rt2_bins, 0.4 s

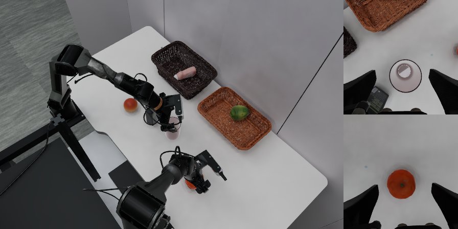R 226 -273 90, 32 -4 -94, -9 -100 1, 99. L 302 -46 133, 38 -25 -89, -57 -82 -1, 99. Camera -82 -496 1119, 34 40 -85, 76 -65 0

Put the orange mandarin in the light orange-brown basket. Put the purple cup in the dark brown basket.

0 129 128 122 128 128 128 0 128 127 123 128 128 128 1
